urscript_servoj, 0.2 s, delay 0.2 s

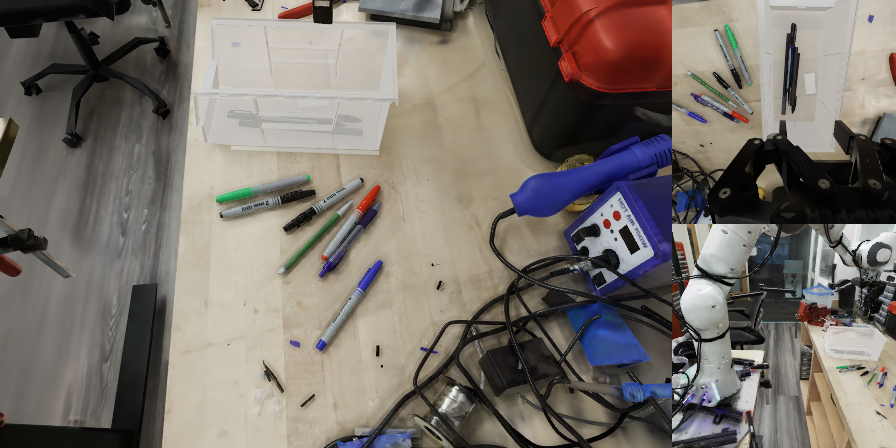R joints 21 31 0 -84 0 116 28, 655 259 213, -1 0 -100, 12 99 0, 60. Camera 623 -206 546, 5 46 -89, 100 -9 1
servoj([0.3693, 0.5413, 0.0072, -1.4724, -0.0036, 2.0229, 0.4899])
rq_move(81)

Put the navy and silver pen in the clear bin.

servoj([0.3725, 0.5413, 0.0035, -1.4720, -0.0036, 2.0229, 0.4952])
rq_move(80)
